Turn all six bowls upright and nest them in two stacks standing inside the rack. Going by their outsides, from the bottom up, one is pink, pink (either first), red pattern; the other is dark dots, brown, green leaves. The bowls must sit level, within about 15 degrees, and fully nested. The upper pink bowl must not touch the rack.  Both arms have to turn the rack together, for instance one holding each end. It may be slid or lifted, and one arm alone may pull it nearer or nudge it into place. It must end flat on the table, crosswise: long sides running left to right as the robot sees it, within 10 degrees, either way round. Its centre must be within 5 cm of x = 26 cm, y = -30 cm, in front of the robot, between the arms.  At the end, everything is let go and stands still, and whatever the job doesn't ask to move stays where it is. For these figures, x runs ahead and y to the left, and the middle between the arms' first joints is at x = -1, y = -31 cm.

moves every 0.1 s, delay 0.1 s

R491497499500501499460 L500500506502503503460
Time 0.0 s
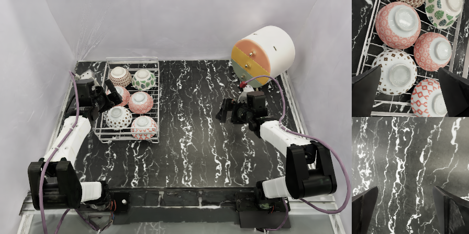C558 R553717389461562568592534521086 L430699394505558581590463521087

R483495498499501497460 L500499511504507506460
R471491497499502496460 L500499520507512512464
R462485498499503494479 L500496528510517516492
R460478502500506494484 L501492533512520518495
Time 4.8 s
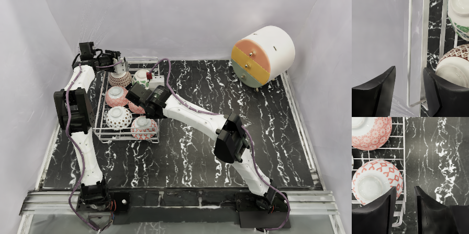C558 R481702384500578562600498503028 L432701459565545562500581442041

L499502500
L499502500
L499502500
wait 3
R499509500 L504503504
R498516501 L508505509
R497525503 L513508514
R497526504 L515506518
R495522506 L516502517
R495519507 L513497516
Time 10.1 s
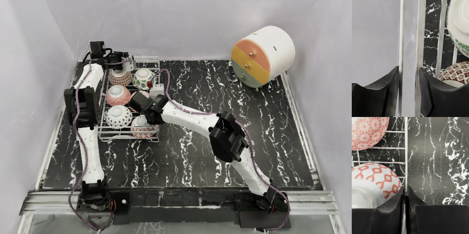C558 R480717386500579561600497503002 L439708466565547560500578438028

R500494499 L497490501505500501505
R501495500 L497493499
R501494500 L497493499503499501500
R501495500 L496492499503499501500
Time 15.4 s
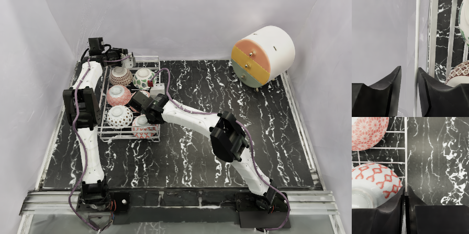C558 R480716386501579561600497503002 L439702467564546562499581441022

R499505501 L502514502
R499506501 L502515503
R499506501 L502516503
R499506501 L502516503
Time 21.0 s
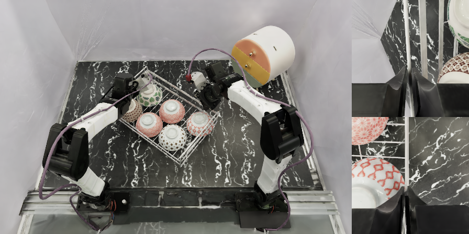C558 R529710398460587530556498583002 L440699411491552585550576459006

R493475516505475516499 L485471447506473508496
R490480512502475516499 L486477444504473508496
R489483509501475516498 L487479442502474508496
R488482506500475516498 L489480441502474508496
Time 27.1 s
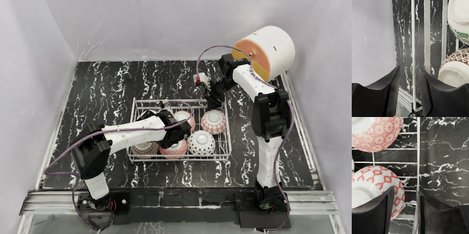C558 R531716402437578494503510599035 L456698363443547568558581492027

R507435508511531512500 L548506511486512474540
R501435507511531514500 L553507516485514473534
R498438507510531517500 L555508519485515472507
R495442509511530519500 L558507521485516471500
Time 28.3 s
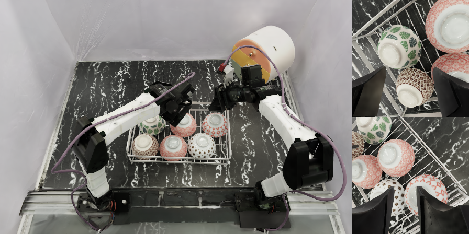C558 R533690386427556539563534570035 L488701379505587548578527444071

R491430511516518531500 L561523518488520469500
R492428509516516532500 L549518512491516474500
R492427507516515533500 L540510508495512479500
R493426505516513533500 L532504502498509485500
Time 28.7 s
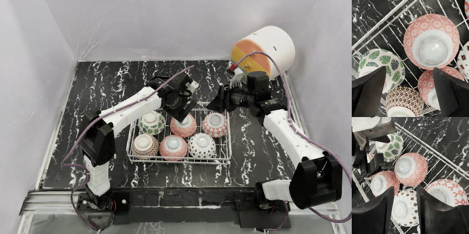C558 R531685383424543549565548559035 L496707383522589539576509435071

R494425503516512534500 L528503500499507488500
R496431506518509527500 L524504500499505490500
R498433505518508526500 L522504500499505490500
R498434505518507524500 L520504500499504491500
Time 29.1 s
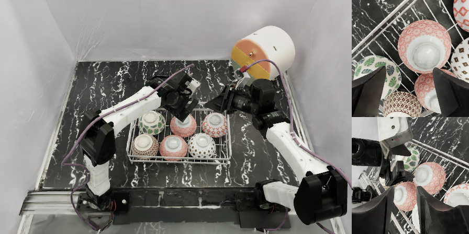C558 R529677380421526556557565551035 L500707384529588537574504432071

R499437503518507524500 L516504500499503493500
R501440503518506519500 L512502501500502495500
R502441504519506518500 L507500502501501497500
R503442504519506517500 L502499501
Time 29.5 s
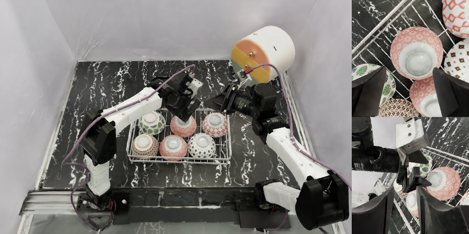C558 R527674378420517557549574547035 L503708384535587535572499430071

R504444502519506517500
R504445501519506516500 L498499500
R505444501520506516500 L498498500
R505444502520506516500 L498498500
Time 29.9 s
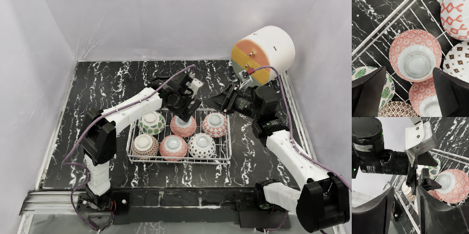C558 R526671377419510558542578546035 L504708384536586535572499430071

R506448503520506514500 L498498499
R507450504520506511500 L498498500
R508452504520506509500 L498498500
R508453504520506508500 L498498500
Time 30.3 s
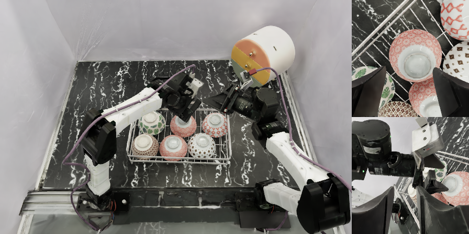C558 R526670376419506558539581545035 L504708384536586535572499430071

R508454504520506508500 L498498500
R508454504520506508500 L498498500
R507456504520506507500 L499498499
R506463504518505506500 L499498499
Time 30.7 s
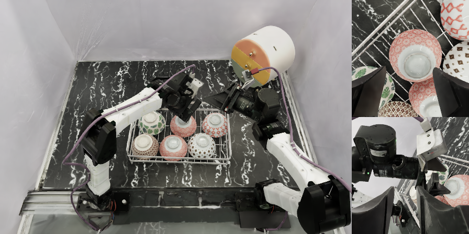C558 R526665376420501560537579548035 L504708384536586535572499430071

R504472504514503504500
R502480503511501503500
R500485502509500502500
R500488501507500502500 L500498500
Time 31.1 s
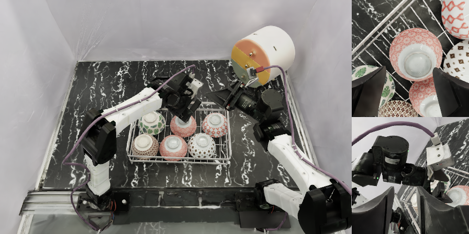C558 R527660377422494562536576554035 L503709384535587535572499430071

R500492501505500501500 L501498500
R500497501 L501498501
L501498500
R500503501 L501498500
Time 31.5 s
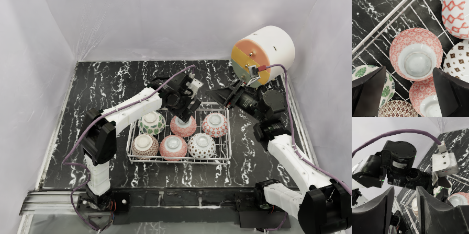C558 R527657377422489561535574558035 L503709384535587535572499430071

R500504501 L501498501
R500504501 L501498501
R500504500 L501498500
R500503500 L501498500
R500503500 L501498501
R500502500 L501498501
R500502500 L501498501
R499502499 L501498501
R499502499 L501498500
R499502499 L505496496
L509494492
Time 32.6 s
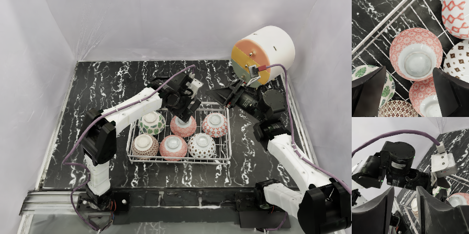C558 R527658378422490562536574557035 L503708384535587535572499430071

L509499492
L506505494
L502510498
L499514501
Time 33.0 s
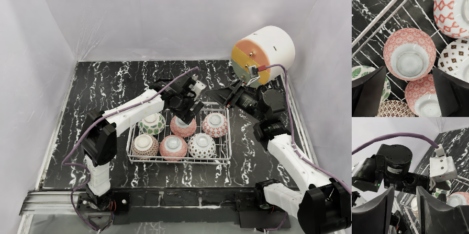C558 R527658378422490562536574557035 L506708382536586535571499429071

L498517500
L498518500
L499515501
L499514501
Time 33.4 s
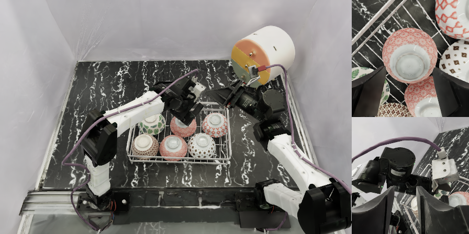C558 R527658378422491562536574556035 L506711381536586535571499429071

L499515501
L499515500
L498513500
L499510500
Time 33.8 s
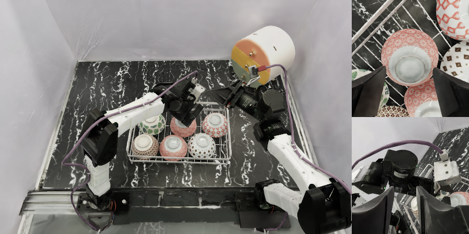C558 R527658378422491562536574557035 L506713382536586536571499429071

L499510500
L498510499
L498511499
L498509499
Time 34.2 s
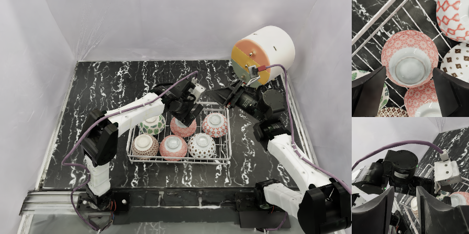C558 R527658378422491562536574557035 L506713382536586536571499430071

L499506500
L500504501
L499504501
L499504500
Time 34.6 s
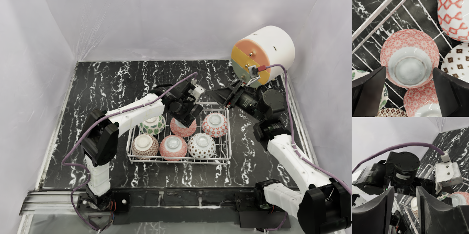C558 R527658378422491562536574557035 L506714382536586536572499430071

L499503500
L499502500
L499502500
L500502500
L500502499
L500502499
hold
L499502500
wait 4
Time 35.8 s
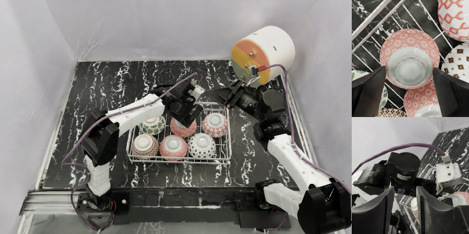C558 R527658378422491562536574557035 L506715382536586536572499430071

hold
hold
L500500500500500500489
L500500499499500500489
L500500499499500500485
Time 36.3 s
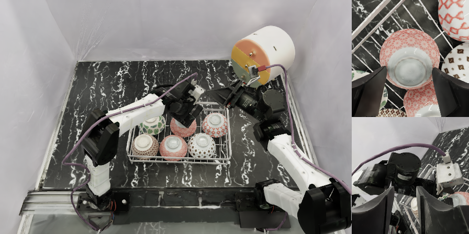C558 R527658378422491562536574557035 L506715382536586536572499430063

L500500499499500500491
L500500499500500501484
L500502499499500501488
L499502499499500501483
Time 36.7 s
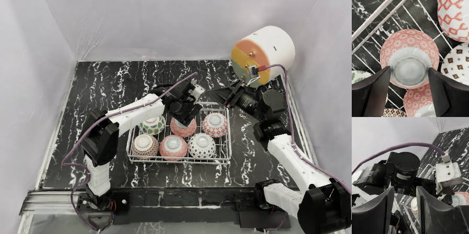C558 R527658377422490562536574557035 L506714382536586536572499430053

L498504499499500501490
L499499499499500501487
L499494498499500501488
L499483499499500501488
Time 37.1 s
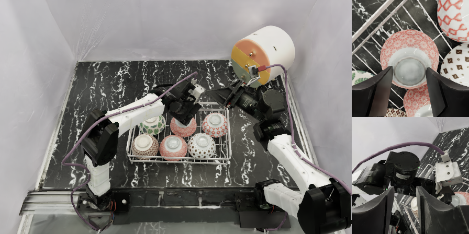C558 R527658377422491562536574557035 L506714382536586536572499430050

L499474499
L499460499
L500447500
L501438501502500497490
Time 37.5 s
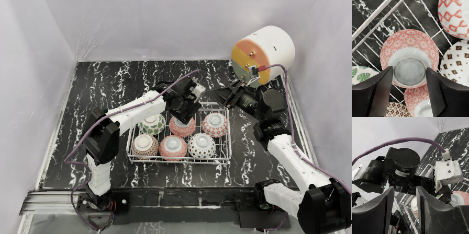C558 R527658377422490562536574557035 L505709381533588533572499430050

L501436502502499495490
L498447502499496489490
L494459500495494482490
L491467500492491477490
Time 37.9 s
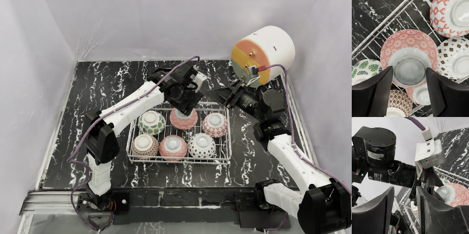C558 R527658377422490562536574557035 L506697382536587533573495432050

L490463501493490472490
L494455500495490468490
L500448501497490464490
L503445502499491463490
